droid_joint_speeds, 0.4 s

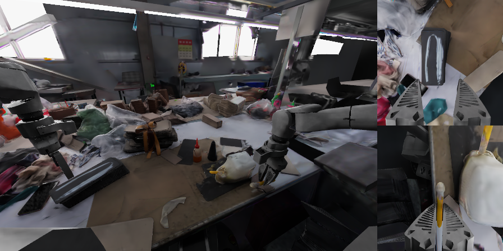R joints 21 -73 -125 -110 4 -17 68, 200 -345 61, 0 1 -100, 96 30 0, 18. L joints -61 72 159 -87 -39 58 -63, 173 551 173, 0 -1 -100, -55 -84 1, 119. Base. Camera -239 23 587, 90 -1 -45, -1 -100 0

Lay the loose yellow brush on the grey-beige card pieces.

[-0.06, 0.32, -0.16, 0.66, 0.17, 0.35, -0.22, 1.00, 0.00, 0.00, 0.00, 0.00, 0.00, 0.00, 0.00, 0.00, 0.000, 0.000, 0.000]
